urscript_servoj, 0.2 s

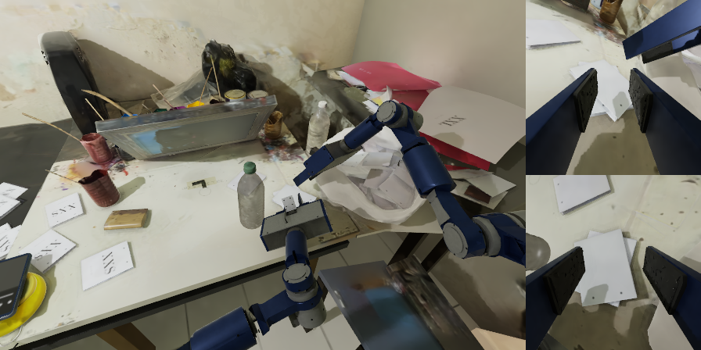R joints -34 87 80 -51 38 89 -29, 680 -134 81, 22 48 -85, 65 -72 -24, 57. L joints -93 -131 150 -60 77 65 -95, 589 -93 76, 91 -10 -40, 8 -91 40, 30. Torso joints 415. Base. Camera 115 -3 605, 74 0 -67, 0 -100 0
servoj([-0.6003, 1.5100, 1.3912, -0.8946, 0.6626, 1.5448, -0.5059]) # right
rq_move(85) # right
servoj([-1.6151, -2.2915, 2.6210, -1.0437, 1.3380, 1.1357, -1.6499]) # left
rq_move(165) # left
set_torso([0.415])
set_base([0.000, 0.000, 0.0000])

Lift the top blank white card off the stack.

servoj([-0.6003, 1.5282, 1.3910, -0.8564, 0.6480, 1.5103, -0.5195]) # right
rq_move(84) # right
servoj([-1.6139, -2.2988, 2.6098, -1.0165, 1.3480, 1.1248, -1.6729]) # left
rq_move(166) # left
set_base([0.000, 0.000, -0.0004])
